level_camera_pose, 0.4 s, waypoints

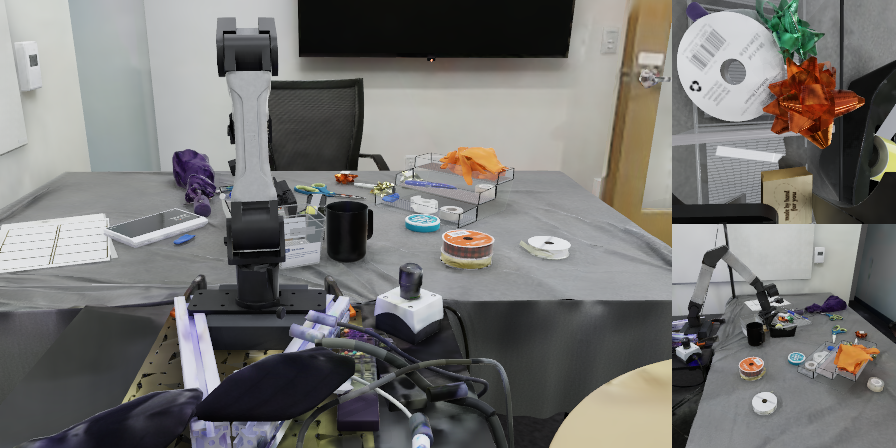R -126 440 1222, 14 94 31, 94 -23 26, 68. Camera 465, 0 32 95, 100 0 0
R468610556514594531594477526068

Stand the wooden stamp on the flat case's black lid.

R467610555509595530595483525060
